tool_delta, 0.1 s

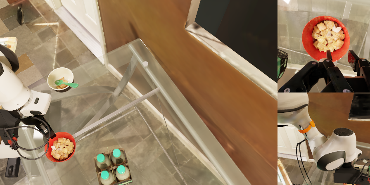R -325 858 274, 17 97 -19, -64 25 73, 35. Camera 971, 0 89 45, 100 0 0

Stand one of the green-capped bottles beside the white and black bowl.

R469444472492501509509
